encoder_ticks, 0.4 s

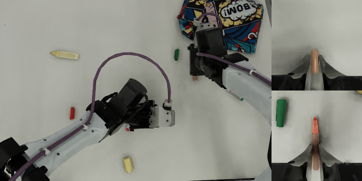R joints 13 113 70 -18 7 10, 425 -214 18, 51 1 -86, 4 -100 1, 10. L joints -45 111 62 -8 32 40, 243 -51 19, -7 -71 -70, -100 9 0, 11. Camera 143 0 758, 27 -1 -96, -4 -100 -1
2196,3329,2844,1846,2129,2160,10,1531,3308,2751,1955,2418,2500,11

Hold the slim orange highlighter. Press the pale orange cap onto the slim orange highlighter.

2196,3298,2893,1715,2108,2102,0,1519,3257,2784,1872,2357,2513,0
